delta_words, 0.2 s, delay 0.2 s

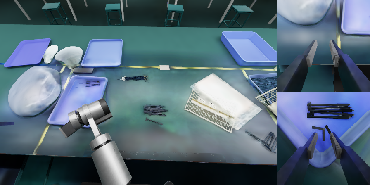R -267 558 209, -32 88 35, 73 0 68, 25. L -547 451 145, 1 94 33, 100 0 -3, 24. Camera 584, 0 83 55, 100 0 0

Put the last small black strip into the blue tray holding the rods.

R right 15 up 50 near 16 tipaway 0 open 5 L left 3 open 1
